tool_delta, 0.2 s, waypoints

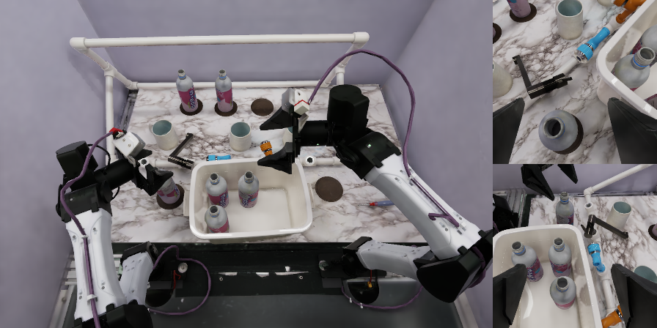R 41 509 346, -98 16 9, 8 -5 100, 92. L -239 608 349, 66 29 69, 72 2 -69, 92. Camera 855, 0 87 49, 100 0 0

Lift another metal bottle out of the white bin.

R485495505503496506501 L518553499492485497501
